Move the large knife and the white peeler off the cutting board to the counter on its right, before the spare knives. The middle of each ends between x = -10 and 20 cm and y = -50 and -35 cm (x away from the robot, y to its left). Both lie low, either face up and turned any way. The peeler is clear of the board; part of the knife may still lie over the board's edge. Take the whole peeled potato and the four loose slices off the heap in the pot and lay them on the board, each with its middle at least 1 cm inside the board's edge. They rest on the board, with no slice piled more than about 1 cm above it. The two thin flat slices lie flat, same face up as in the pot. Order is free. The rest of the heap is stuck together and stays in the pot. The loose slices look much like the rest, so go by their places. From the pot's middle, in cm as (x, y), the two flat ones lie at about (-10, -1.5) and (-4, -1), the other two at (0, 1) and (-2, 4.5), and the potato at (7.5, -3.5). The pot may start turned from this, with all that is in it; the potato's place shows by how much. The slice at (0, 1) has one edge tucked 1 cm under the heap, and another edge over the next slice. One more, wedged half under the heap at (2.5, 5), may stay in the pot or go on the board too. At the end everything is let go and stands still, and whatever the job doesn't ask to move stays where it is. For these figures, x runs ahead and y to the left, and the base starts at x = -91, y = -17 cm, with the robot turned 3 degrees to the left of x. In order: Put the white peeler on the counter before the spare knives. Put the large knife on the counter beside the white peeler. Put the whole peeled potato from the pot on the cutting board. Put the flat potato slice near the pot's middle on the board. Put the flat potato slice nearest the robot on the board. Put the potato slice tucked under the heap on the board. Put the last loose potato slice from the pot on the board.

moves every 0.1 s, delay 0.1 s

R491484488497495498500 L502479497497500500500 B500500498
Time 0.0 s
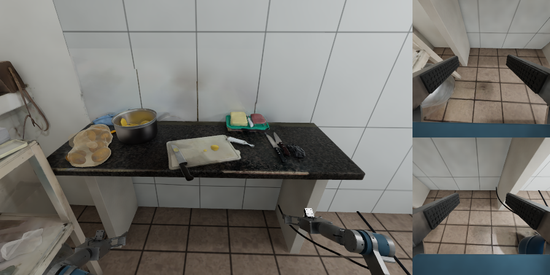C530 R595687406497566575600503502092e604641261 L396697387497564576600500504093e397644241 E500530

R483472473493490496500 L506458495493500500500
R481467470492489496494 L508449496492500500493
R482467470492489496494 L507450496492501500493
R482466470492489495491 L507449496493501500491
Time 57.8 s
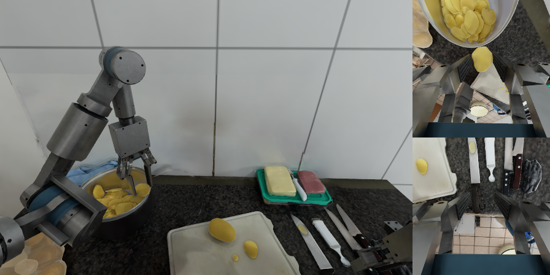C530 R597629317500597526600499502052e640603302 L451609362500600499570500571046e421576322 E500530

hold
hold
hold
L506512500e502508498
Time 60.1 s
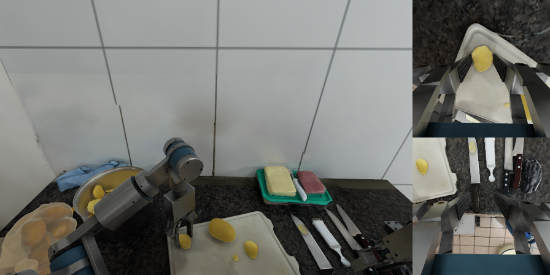C530 R597629317500597526600499502052e640603302 L481658353500600499570500571045e429604311 E500530

Le486492509
L500500500
L500500500
hold
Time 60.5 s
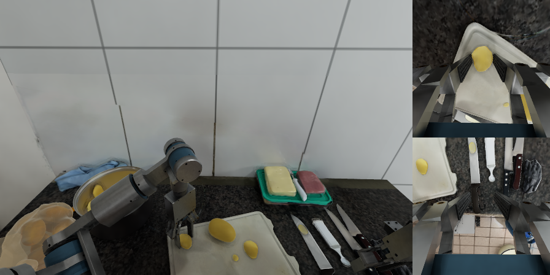C530 R597629317500597526600499502052e640603302 L482659353500600500570500571045e426602313 E500530

L500500500
hold
L500500500500500500514
L500500500500500500513
L500500500500500500511
hold
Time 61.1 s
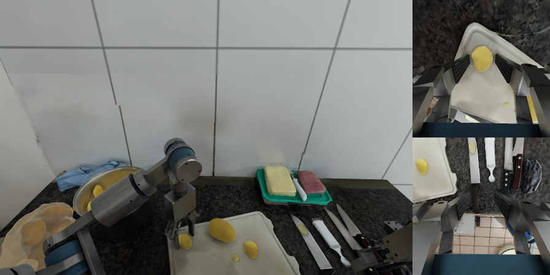C530 R597629317500597526600499502052e640603302 L482659353500600500570500571055e426602313 E500530

hold
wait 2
L500494500
L500489500
L500476500
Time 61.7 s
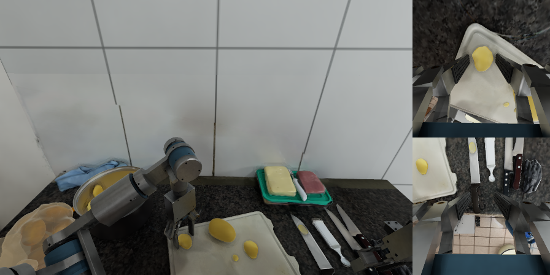C530 R597629317500597526600499502052e640603302 L482657353500600500570500571056e426600313 E500530

L500464500e496473514
L492459502499503499500e487468517
L482459504499506499500
L472464505498509499507
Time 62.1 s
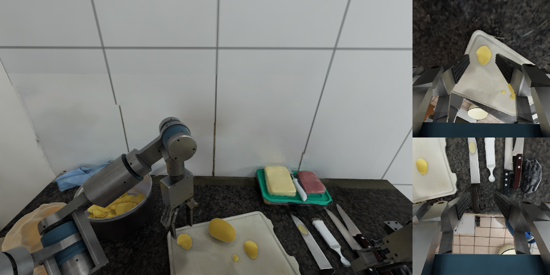C530 R597629317500597526600499502052e640603302 L480643353501600498573501569056e423591318 E500530

L465469506497511499507
L461472507497510498508e469480509
L460472507497510498505e469480508
L459473507497511499507
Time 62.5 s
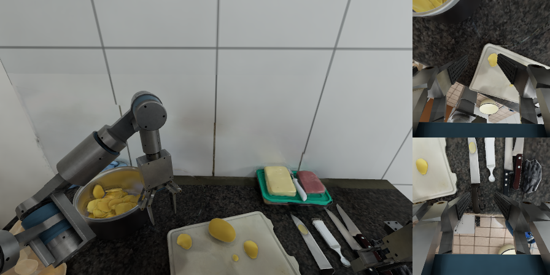C530 R597629317500597526600499502052e640603302 L465630355503600494583501556063e413583322 E500530

L460474507497511499505
L459474507497510498507
L459473507497510498505
L459474507497510498507
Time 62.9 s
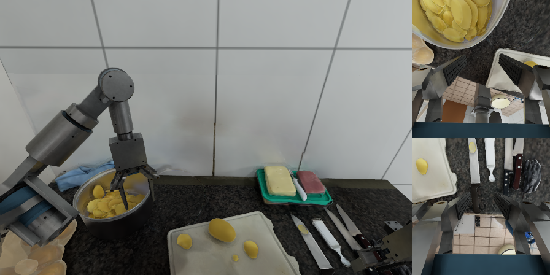C530 R597629317500597526600499502052e640603302 L448619357504599489591501541070e403575323 E500530

L460474507497510499505e484480501
L460474506497510499507e487478500
L460474506497510498506
L476484504498505499500
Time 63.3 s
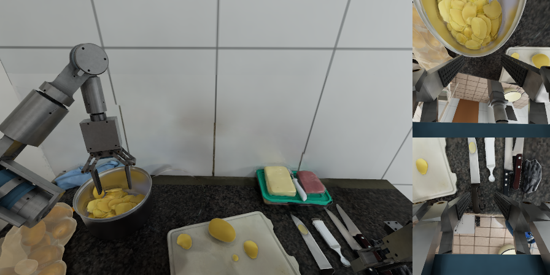C530 R597629317500597526600499502052e640603302 L431608360504599484597500525077e396566323 E500530

L494495502
hold
hold
hold
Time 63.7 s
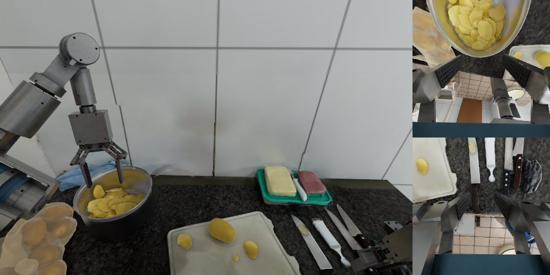C530 R597629317500597526600499502052e640603302 L427605360504598483597500523079e395564323 E500530

L499512501e498510500
L498541504500502499500e497532498
L496572505499504499500e495554493
L494588501498503500500e495564488
L493582496498503500500e495559484
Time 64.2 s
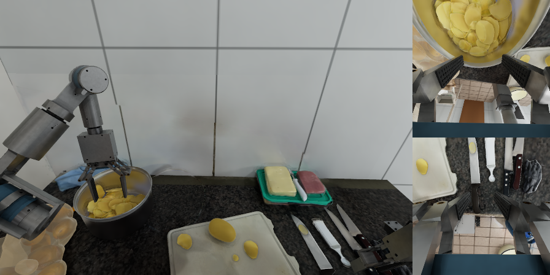C530 R597629317500597526600499502052e640603302 L426625362504598482598499519079e393577321 E500530

L495555495e496540487
L498523497e498516494
L499505499
hold
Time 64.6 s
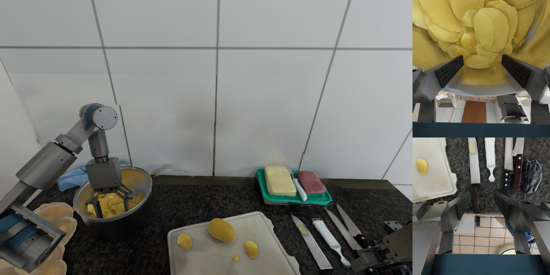C530 R597629317500597526600499502052e640603302 L424644360504598480599500517079e392592317 E500530

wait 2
L500501499
L500503498
L500504498
L500504498
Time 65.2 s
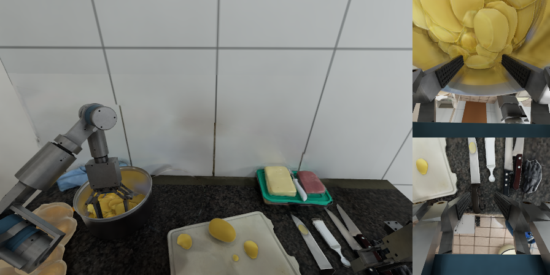C530 R597629317500597526600499502052e640603302 L424644360504598481599499516079e392593317 E500530

L499504497
L499504497
L499504498
L500504499
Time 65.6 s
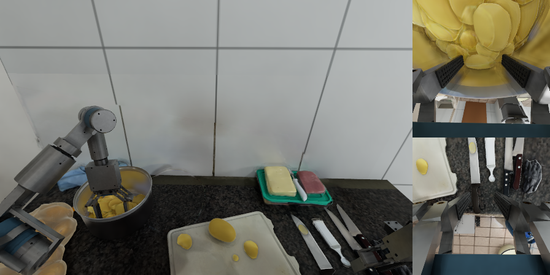C530 R597629317500597526600499502052e640603302 L424646359504598481599499516079e392594316 E500530

L500504499
L500504498
L500503499
L499503500
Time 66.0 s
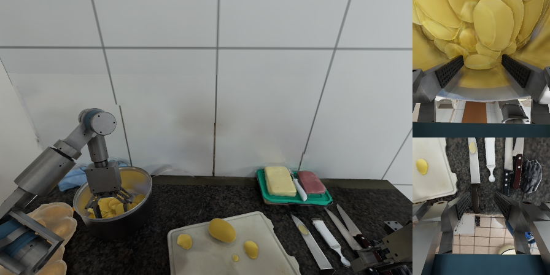C530 R597629317500597526600499502052e640603302 L424647359504598480599499516079e391595316 E500530

L500503500
L500503500
L500503500
L500503500
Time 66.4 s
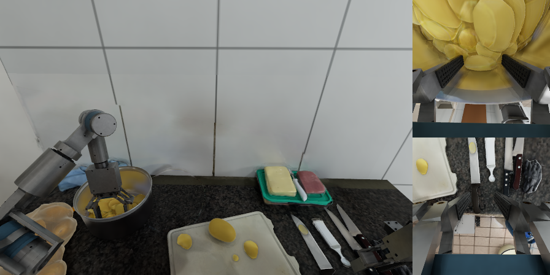C530 R597629317500597526600499502052e640603302 L424648359504598481599499517079e391596316 E500530

L500503500
L500503500
L500503500
L500500500
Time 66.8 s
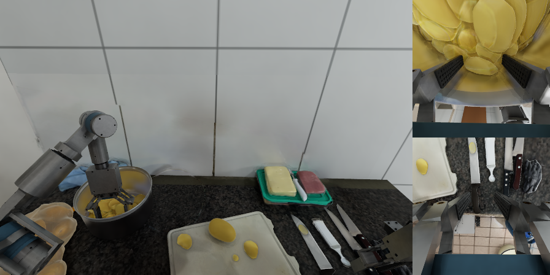C530 R597629317500597526600499502052e640603302 L424649359504598481599499517080e391596315 E500530

L500500500
L500500500
L500499499
hold
L500498499
L500496499
L498496499
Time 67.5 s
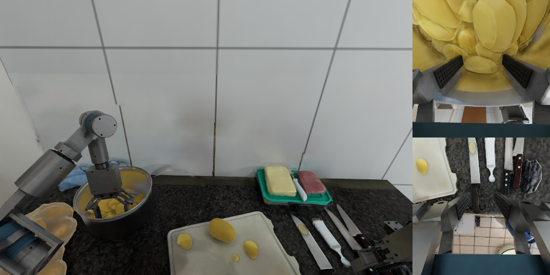C530 R597629317500597526600499502052e640603302 L424649359504598481599499517081e391596315 E500530

L498496498
L499497498
hold
hold
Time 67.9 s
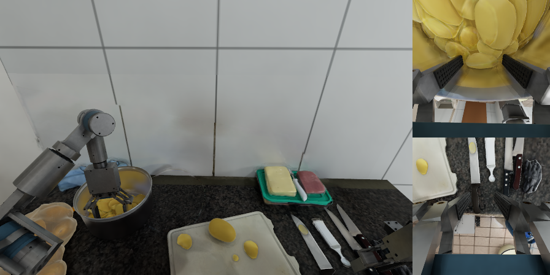C530 R597629317500597526600499502052e640603302 L423647358504598480599499516081e391596315 E500530

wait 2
L499502500
L499504501501499501500
L500504501
L500503500
L500503500
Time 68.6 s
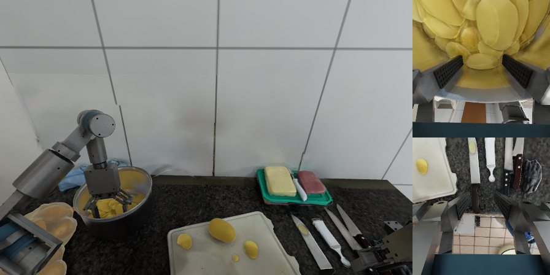C530 R597629317500597526600499502052e640603302 L423648358503598481598500517081e391596315 E500530

L500503500
L500503500
L500503500
L500503500
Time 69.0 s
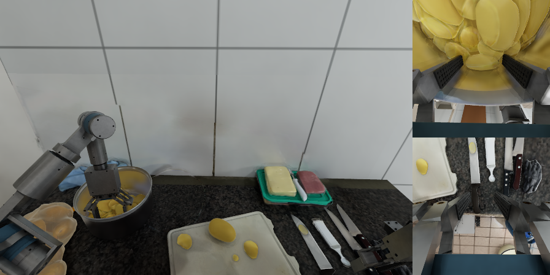C530 R597629317500597526600499502052e640603302 L423649358503598481598500518081e391597315 E500530

L500503500
L500500500
L500500500
L500500500
hold
L500499500500500500493
L501498500499501499493
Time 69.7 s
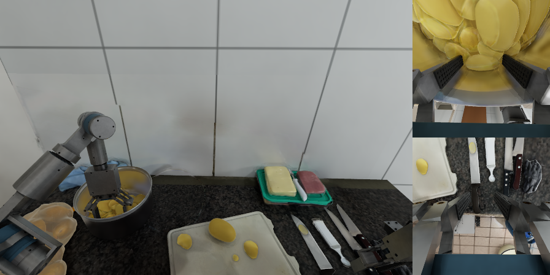C530 R597629317500597526600499502052e640603302 L423649358503598482599500517080e391597315 E500530

L502498500499501499488
L501498501500500500491
L500498501500500500478
L500500500500500500482
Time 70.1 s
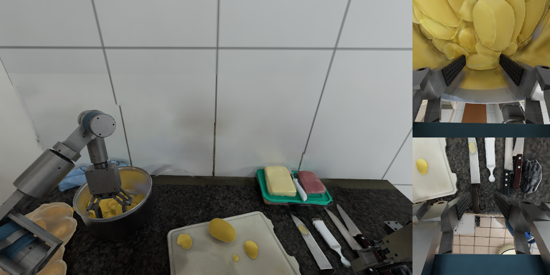C530 R597629317500597526600499502052e640603302 L424648358504598481599499516070e391596315 E500530

L500501500500500500483
L500500500500500500483
L500500500500500500483
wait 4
L500497500
L500492501
L499479508
L497468514
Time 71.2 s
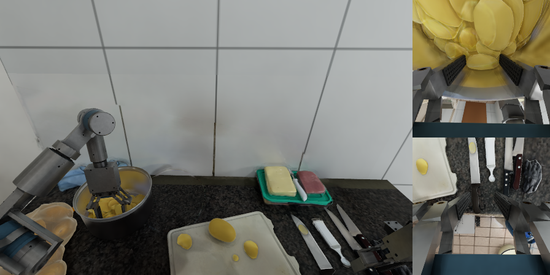C530 R597629317500597526600499502052e640603302 L423646359504598481599499517070e391594316 E500530

L499458509
L501452502
L508453498
L515455495
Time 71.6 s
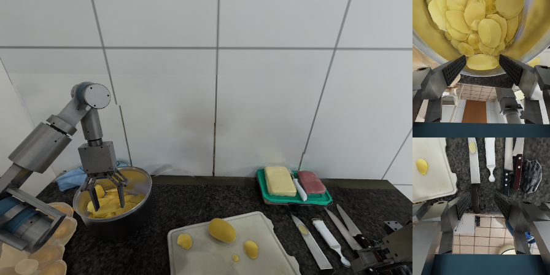C530 R597629317500597526600499502052e640603302 L423628362504598481599499517070e394582321 E500530

L526461491
L534467488
L538471486
L539473485
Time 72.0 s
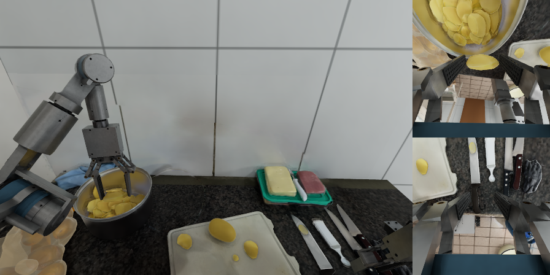C530 R597629317500597526600499502052e640603302 L435613358504598481599500517070e402573323 E500530

L523485491e511487501
L507496498e498493501
hold
hold
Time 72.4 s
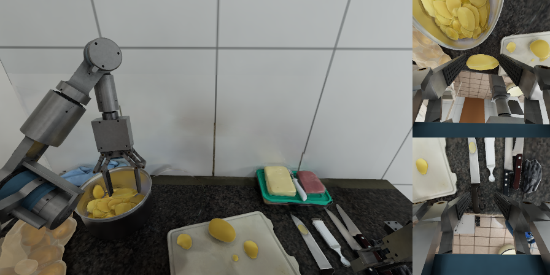C530 R597629317500597526600499502052e640603302 L442607355504598481599499516070e408569324 E500530

hold
L509513499500500501490e506509499
L532547496499499503490e521531496
L560584487498499503490e538556488
L581603472e549570477
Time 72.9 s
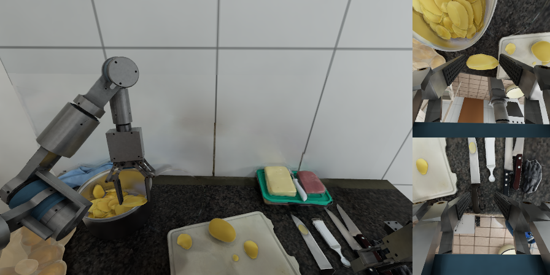C530 R597629317500597526600499502052e640603302 L452620354501598480598502518070e413577322 E500530

L589598460500501499490e550568468
L581576457501502497490e543554466
L555545468501502497490e528533475
L522517486e511513489
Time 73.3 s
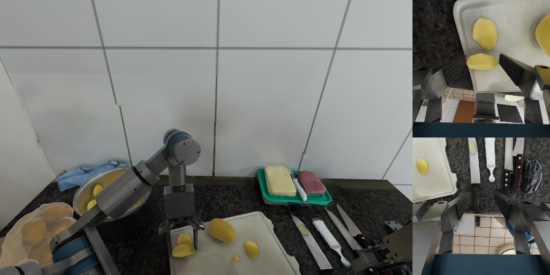C530 R597629317500597526600499502052e640603302 L485656340503598480599501517070e431600312 E500530

L504504497
hold
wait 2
L500502501499499499490
L500503501
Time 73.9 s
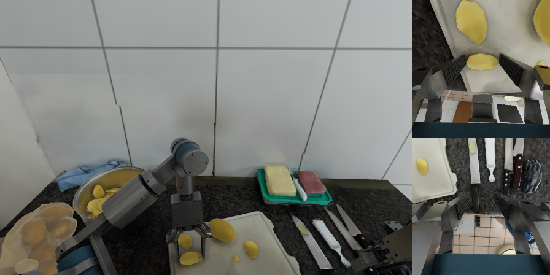C530 R597629317500597526600499502052e640603302 L488658338504598481599499516070e433603310 E500530

L500504500
L500504500e485492510
L500504500e481490513
L499504500
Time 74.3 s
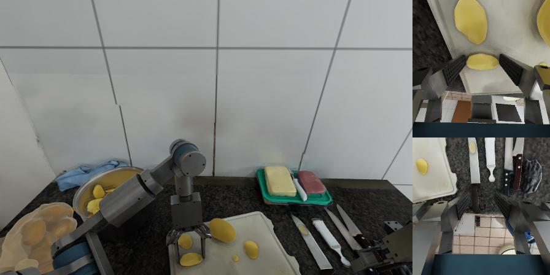C530 R597629317500597526600499502052e640603302 L488659338505598480598499517070e431602311 E500530

L500503500
L500500500
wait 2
L500499500
L500498500
hold
L500500500500500500514
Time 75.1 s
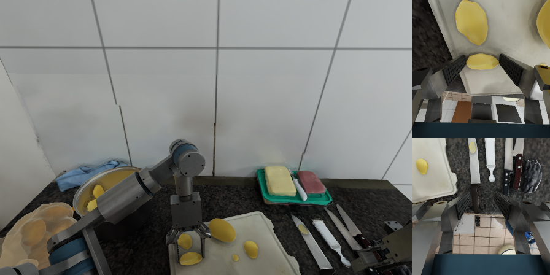C530 R597629317500597526600499502052e640603302 L488659338504598480598499517070e429601313 E500530

L500500499500500500513
L500500499500500500511
hold
hold
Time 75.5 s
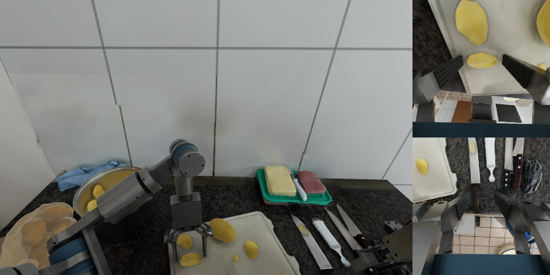C530 R597629317500597526600499502052e640603302 L488659338504598480598499517080e429601313 E500530

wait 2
L500494500
L500488500
L500475501e495479512
L500465501e494470515
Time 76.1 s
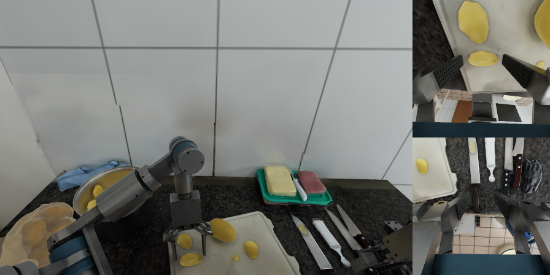C530 R597629317500597526600499502052e640603302 L488656338504598480598499517080e428598314 E500530

L484466512502502501496
L469471521504505503500
L463472525504505504492
L464472526504505503495e478472512
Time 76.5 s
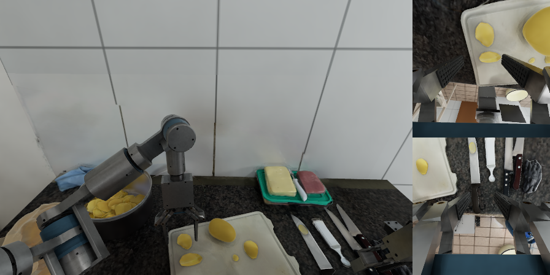C530 R597629317500597526600499502052e640603302 L480642343501599483599501513077e423588319 E500530

L464472526504505503492e477473511
L463472525504504503495
L463473525504504503491
L463473526504505503495
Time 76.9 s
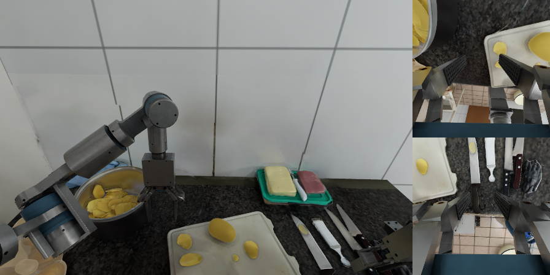C530 R597629317500597526600499502052e640603302 L465631354496599489600505505068e415577323 E500530

L463472525504505503492
L463472525504504503495
L463472525504504504491e491484501
L463472526505505504494e494486501
